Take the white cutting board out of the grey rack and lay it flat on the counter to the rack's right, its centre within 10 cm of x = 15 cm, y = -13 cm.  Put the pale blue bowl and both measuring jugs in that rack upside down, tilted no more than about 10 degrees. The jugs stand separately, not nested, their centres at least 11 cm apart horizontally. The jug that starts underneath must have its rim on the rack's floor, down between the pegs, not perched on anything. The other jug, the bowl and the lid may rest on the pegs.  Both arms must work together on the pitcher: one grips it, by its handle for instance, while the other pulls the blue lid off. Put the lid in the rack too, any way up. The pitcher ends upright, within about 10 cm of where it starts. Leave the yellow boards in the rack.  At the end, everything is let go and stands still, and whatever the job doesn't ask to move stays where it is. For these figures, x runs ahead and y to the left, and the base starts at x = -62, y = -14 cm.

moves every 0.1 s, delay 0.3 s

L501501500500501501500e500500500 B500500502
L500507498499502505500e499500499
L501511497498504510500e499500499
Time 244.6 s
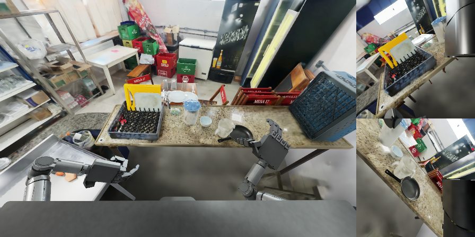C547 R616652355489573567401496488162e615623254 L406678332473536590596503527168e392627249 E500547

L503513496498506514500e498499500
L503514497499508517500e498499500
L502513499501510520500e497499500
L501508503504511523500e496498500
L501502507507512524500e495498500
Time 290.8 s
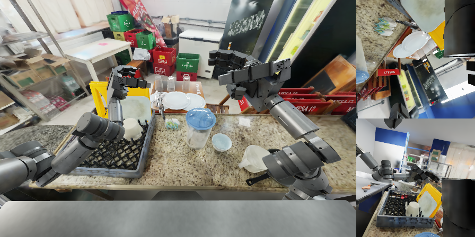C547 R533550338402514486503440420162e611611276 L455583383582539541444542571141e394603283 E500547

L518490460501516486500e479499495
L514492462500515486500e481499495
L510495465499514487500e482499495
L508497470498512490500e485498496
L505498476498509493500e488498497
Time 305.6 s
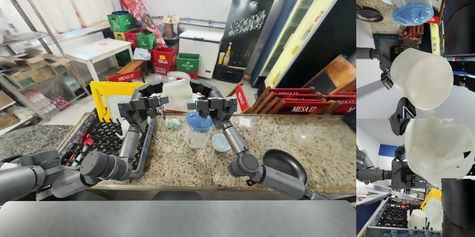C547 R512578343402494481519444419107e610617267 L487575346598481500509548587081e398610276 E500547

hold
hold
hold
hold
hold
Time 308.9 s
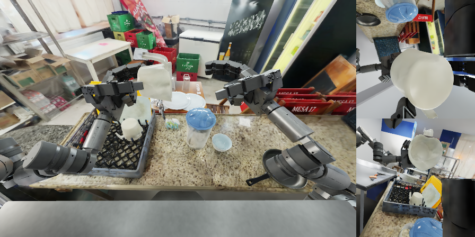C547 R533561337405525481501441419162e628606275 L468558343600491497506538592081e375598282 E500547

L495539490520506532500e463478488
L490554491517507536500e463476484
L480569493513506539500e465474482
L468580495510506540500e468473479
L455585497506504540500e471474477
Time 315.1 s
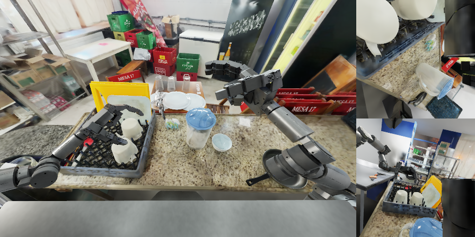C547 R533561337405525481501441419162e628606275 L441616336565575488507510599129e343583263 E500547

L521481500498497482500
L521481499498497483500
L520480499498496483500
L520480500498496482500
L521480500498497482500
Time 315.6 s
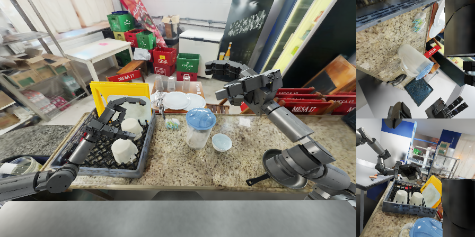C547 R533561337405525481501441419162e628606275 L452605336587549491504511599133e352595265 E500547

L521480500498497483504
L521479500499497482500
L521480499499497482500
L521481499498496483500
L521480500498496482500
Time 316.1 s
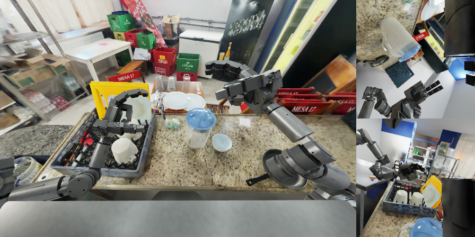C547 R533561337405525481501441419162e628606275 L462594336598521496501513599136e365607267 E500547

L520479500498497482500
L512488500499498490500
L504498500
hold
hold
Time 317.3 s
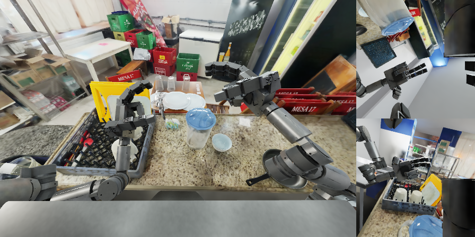C547 R533566339406531483495442419162e629606274 L473582337599485504499516599138e392617265 E500547

R573638511496508450500e525494486
R582619500495505454500e522494486
R574588493496503463500e517495489
R548551493498502477500e510497493
R518518497499500492500e504499497
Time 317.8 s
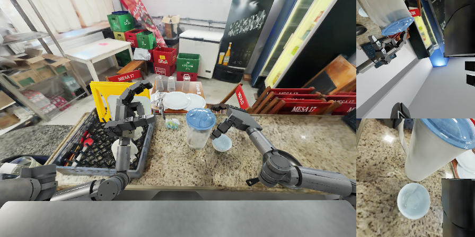C547 R559635349460591492440467427162e639604269 L473582337599484504499516599138e392617265 E500547

R503503499
hold
hold
hold
hold
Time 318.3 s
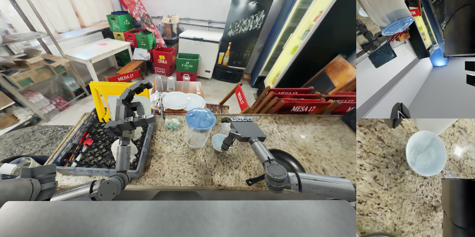C547 R576654348487599490432484429162e643603266 L473582337599484504499516599138e392617265 E500547

R499506501e497502501
R496519502e492506502
R494532503e486510503
R492538503e483512503
R493534501e483511502
R495522500e489507501
R498509500e495503501
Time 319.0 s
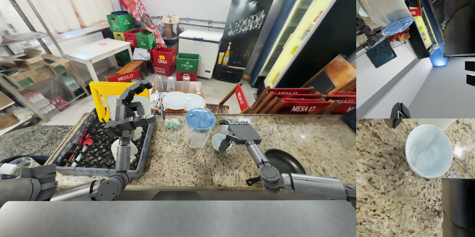C547 R575663349486599491432484429162e641605267 L473582337599484504499516599138e392617265 E500547

hold
hold
hold
hold
R500500501500500500478
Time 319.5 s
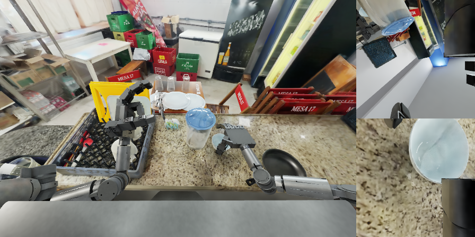C547 R573671349487599490432484429162e636607267 L473582337599484504499516599138e392617265 E500547

R500501501500501500478
R500501501500501500460
R500500501500500500466
R500500500500500500474
R500500500500500500481
R500501500500500500491
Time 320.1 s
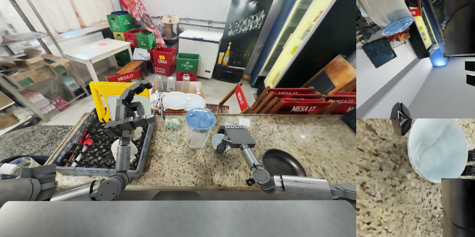C547 R573671349487599490431484429112e636608267 L473582337599484504499516599138e392617265 E500547

hold
hold
hold
R500498500500500500506
R500495500
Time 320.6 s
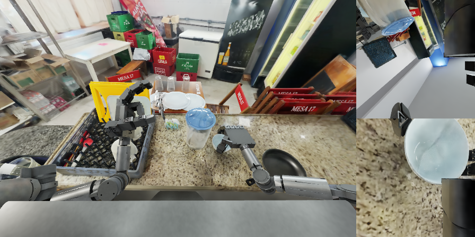C547 R573671349487599490431484429096e636608267 L473582337599484504499516599138e392617265 E500547

R500488500
R500481500
R499470499499501503500
R498462497499501505500
R496455495498502508500
R495453493497503511500
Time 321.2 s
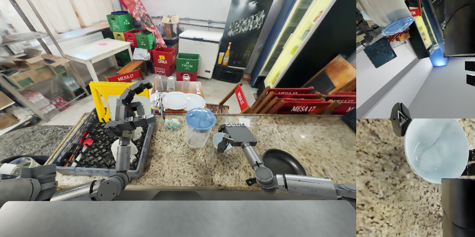C547 R573665349487599489431483429096e638606267 L473582337599484504499516599138e392617265 E500547

R494450491497503514500
R494448489496503515500
R494447489496504516500
R493447490496504516500
R492449490496503515500
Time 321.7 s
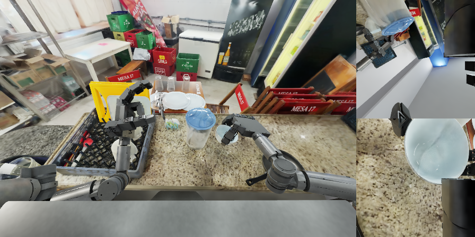C547 R570639345468593485433466434096e644602267 L473582337599484504499516599138e392617265 E500547

R491449490496503515500
R485456492496503516500
R480461495497504517500e478507515
R475469496496504517500e470511516
R469474498495503517500
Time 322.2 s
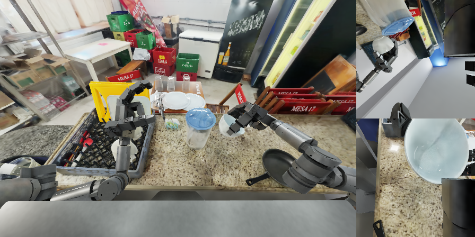C547 R567612339441578481442442443096e643599271 L473582337599484504499516599138e392617265 E500547

R468477499495503517500
R467477499496504517500
R466478499496504517500
R466479499496503517500e460509507
R467479499495504517500e459509504
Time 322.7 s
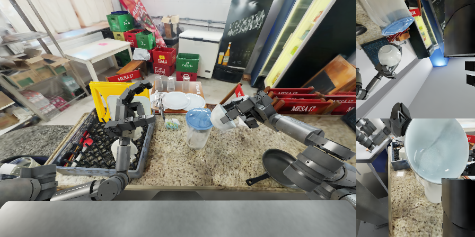C547 R552596337418553481460421453096e628602279 L473582337599484504499516599138e392617265 E500547

R466479498495504518500
R466479498495503517500
R466479499495503517500
R467479499496504517500
R467480498495504517500
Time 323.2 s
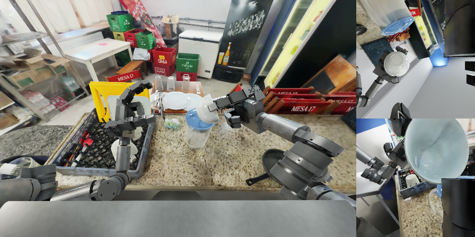C547 R534584337404521485485408463096e609605283 L473582337599484504499516599138e392617265 E500547

R467480498495503517500
R467479498495503516500
R481489499497502509500
R494498499e501497503
Re505497505
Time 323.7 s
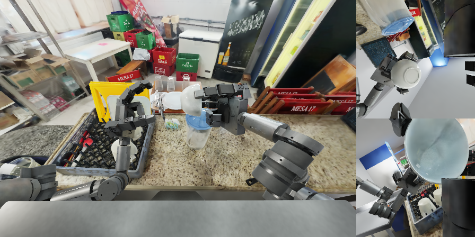C547 R516572337401488492514405473096e592604282 L473582337599484504499516599138e392617265 E500547

hold
hold
hold
hold
hold
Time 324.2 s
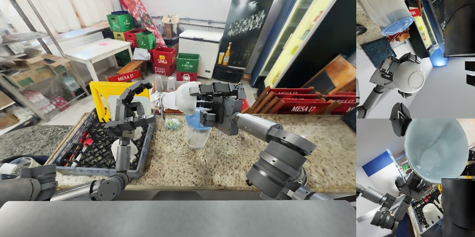C547 R513571337402483494519405474096e589603282 L473582337599484504499516599138e392617265 E500547

R495501500 L504496499
R489500500 L507492499
R487500500 L508490499
R487500500e501490509 L509490499
R487501500e502489510 L509490499
R488501500 L509491499500499499500
R489501500 L509491499
R489500499 L509491499
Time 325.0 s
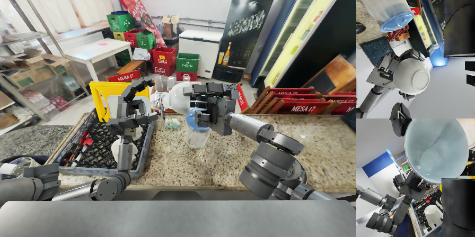C547 R507571337402482494519405475096e587600284 L477578336599485504498516599138e394617266 E500547

R492500500e499493505 L510493499
R494500500e502493506 L511494500
R497500500 L511497500
L512499500
L513499500
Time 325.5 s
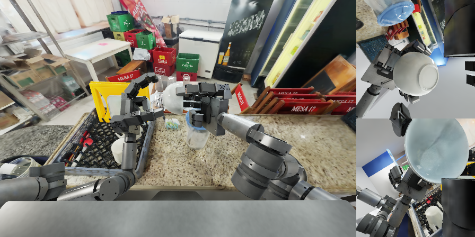C547 R502571336402482493519405474096e586597285 L482574336599484505497516599138e400616266 E500547

L513499500
L513500500
Re504496504 L512500500
Re504496505 L509500500
L507500500
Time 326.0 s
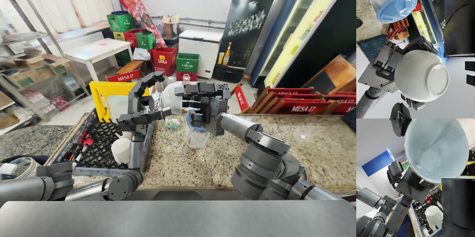C547 R501571336402483493519405474096e586596286 L489573336599484505497516599138e406616267 E500547

L505500500500499500479
L503500500500500500479
L501501500500500500469
L500501500500500500475
L500501500500500500495
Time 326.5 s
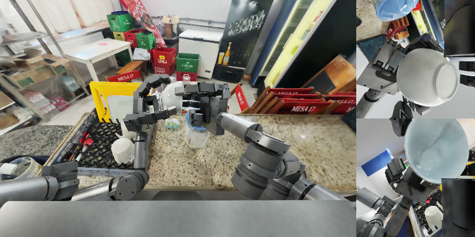C547 R501571337402483494518405474096e587596287 L493573336598484506497516599120e411615267 E500547

hold
hold
hold
L500500500500500500482
L500500500500500500482
L500501500500500500491
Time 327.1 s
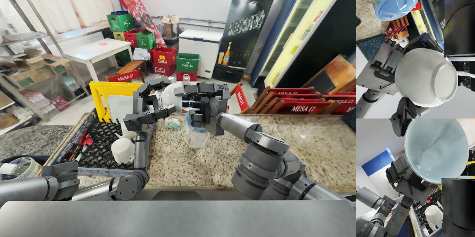C547 R501571336402483493518405474096e587595287 L492573337598483506496516599094e411615266 E500547

hold
hold
hold
R500501500500500500514 L500500500500500500506
R500501500500500500506
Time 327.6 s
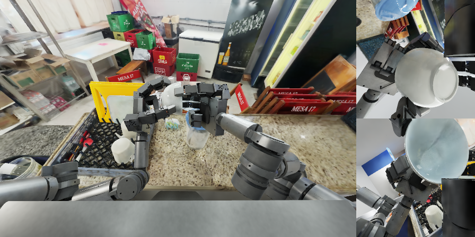C547 R501571336402483493518405474096e587595287 L493573337598483506497516599083e411615267 E500547

hold
hold
hold
hold
hold
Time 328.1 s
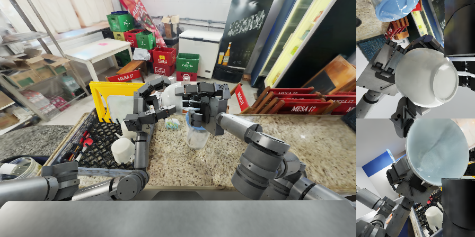C547 R501570337402482494519405474103e587595287 L493573337599484506496516599083e411615267 E500547

R500500500500500500534
R500500500500500500534
R500501500500500500510
hold
hold
hold
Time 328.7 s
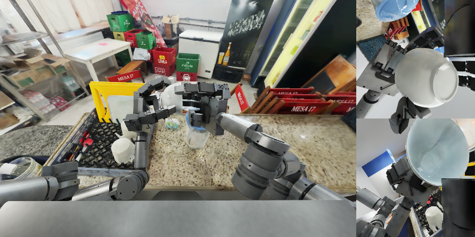C547 R501570337402482493519405474134e587595287 L493573337599484506496516599083e411615267 E500547

R501499500500500500529 L498499500
R503498500500500500529 L497498500
R508494500501500500508 L493494500
R512491500502500500500 L488491500
R517486501505500500500 L483486500
R521483501508500500500 L479483500
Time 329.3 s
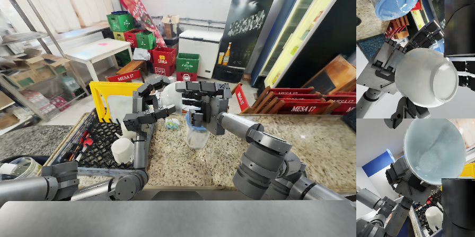C547 R502569336402482493519405474162e588595287 L492572336598484506497516599083e410615267 E500547

R525482500511500500500 L477481499
R526481500514500500500 L476480499
R526481501515501500500 L476479500
R527482501515501500500e524513493 L476479500
R516490501508500500500e512511493 L486488500
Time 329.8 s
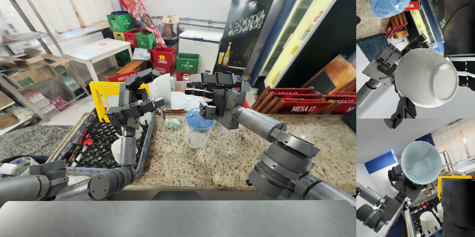C547 R513560337402483491519411460162e596596289 L482563336599484506497517599083e400615268 E500547

R504500501 L496498500
hold
hold
hold
L498504502499499501500e498501499
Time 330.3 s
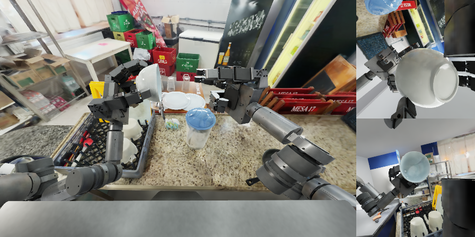C547 R522554337402484489519418446162e604599287 L474556336598483506496516599083e392614270 E500547

L491514508498497503500e493503495
L482527515497495506500e484505491
L473540520495493509500e476506486
L463551523495491513500e469505481
L454561523494490516500e464504477
L446567520492489519500e459500473
L439570515492489522500e456495471
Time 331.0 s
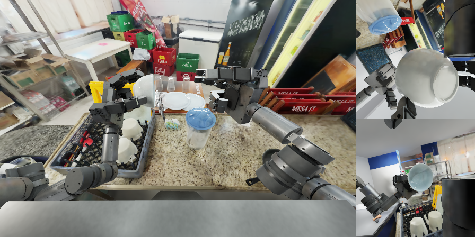C547 R522554337402484489519418446162e604599287 L465570343599496515486521597083e384616265 E500547

L434570508492491524500e455490469
L431569502492492526500e454484468
L429564496492494527500e456477471
L430558491492496528500e458471473
L433550487492498529500e461466477
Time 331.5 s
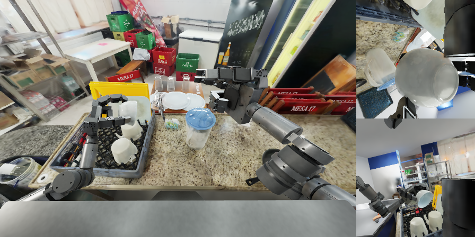C547 R521554337402484488519418446162e604599287 L434606351588537531459523588083e362613250 E500547

L438542484492501529500e465462482
L444534483493503527500e470461487
L451528483493504525500e476461493
L460522485493505523500e480462498
L468516487494506521500e485466502
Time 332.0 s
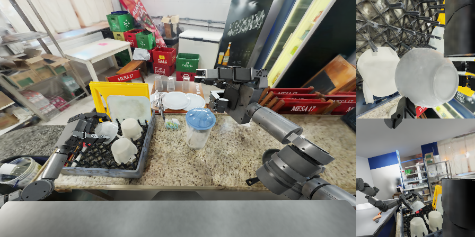C547 R521554337402484488519418446162e604599288 L398634345554580525447510584083e342596238 E500547

L475512489495507517500e489471504
L482510492496506513500e493477505
L489507494497504510500e496484505
L494503497499503506500e497491503
L498501499e499497501
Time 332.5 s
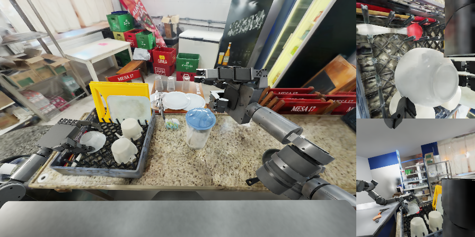C547 R521554337402484488519418446162e604599288 L380644337522597511455501589083e333578237 E500547

hold
hold
hold
hold
hold
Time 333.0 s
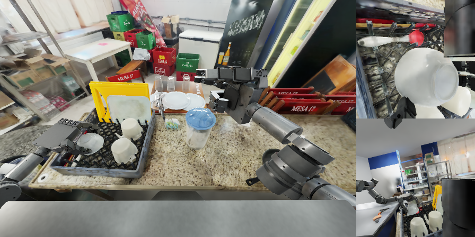C547 R521554337402484488519418446162e604599288 L378645336515599508458499591083e332574239 E500547

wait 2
L501502502e501503500
L502507503500502500500e503513497
L504514504500504500500e506524493
L502524502499504502500e509531492
L500528501497503502500e511531492
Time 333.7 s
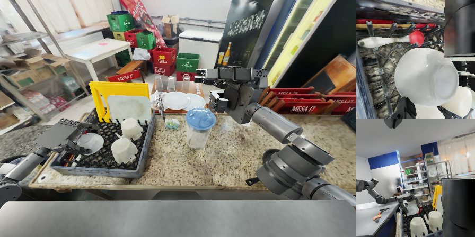C547 R521554337402484488519418446162e604599288 L378646336514599508459499591083e332576238 E500547

L499527499496502502500e511526493
L498519499498501502500e508517496
L499507500e503507499
hold
hold
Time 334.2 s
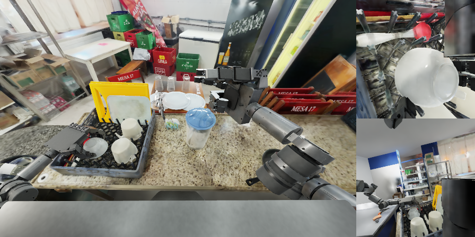C547 R521554337402484488519418446162e604599288 L379658336511599502465502594083e336589235 E500547

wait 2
L501502499
L501502499
L501502499
L501503499
L501503499
L501502500
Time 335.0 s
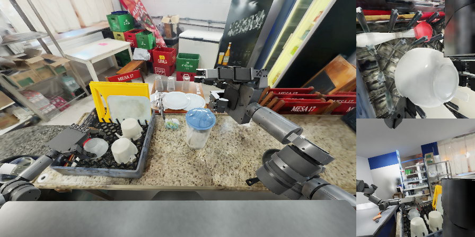C547 R521554337402484488519418446162e604599288 L379659337511599503465501594083e337591234 E500547

L501502500
L501502499
L501502499
L501503500
L501503500
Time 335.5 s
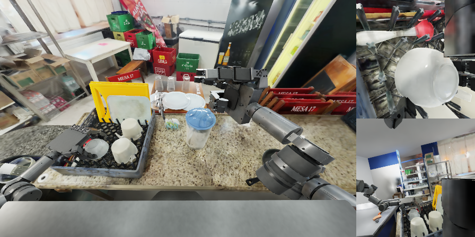C547 R521554337402484488519418446162e604599288 L379660336511599503465501594083e338592234 E500547

L501502500
L501502499
L500502499
L500502500
L501503500
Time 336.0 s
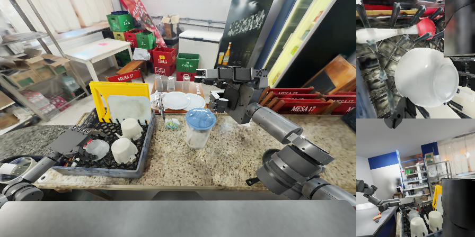C547 R521554337402484488519418446162e604599288 L380662336511599502465502594083e339593234 E500547

L501503500
L500503500
L500503500
L501502500
L501502500
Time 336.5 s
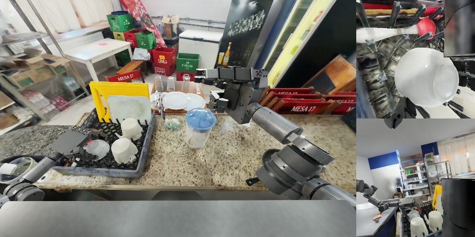C547 R521554337402484488519418446162e604599287 L379662336511599503465501594083e339594234 E500547

hold
L500502500
L500502500
L500502500
L500503500
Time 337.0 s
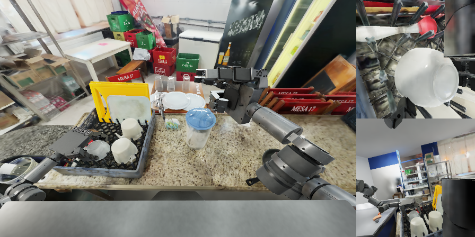C547 R521554337402484488519418446162e604599287 L380664336511599503465501594083e340595233 E500547

L500503500
L500502500
L500500500
hold
hold
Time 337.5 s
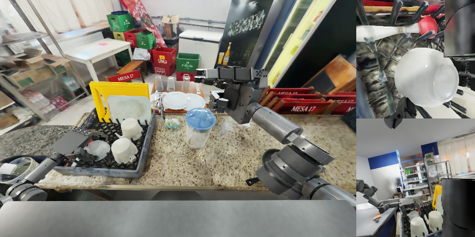C547 R521554337402484488519418446162e604599287 L380664336511599503465501594083e340596234 E500547

hold
hold
L500501500500500500514
L500501500500500500511
hold
hold
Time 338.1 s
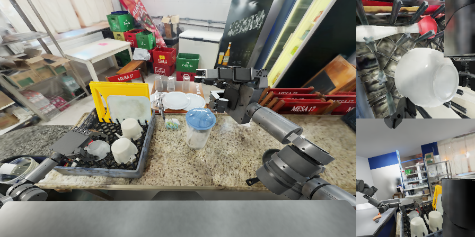C547 R521554337402484488519418446162e604599287 L380664336511599503465501594086e340596234 E500547

hold
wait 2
R502499501 L500497500
R503498501 L500494500
R507494502 L500489500
R511491503e496502499 L500483500
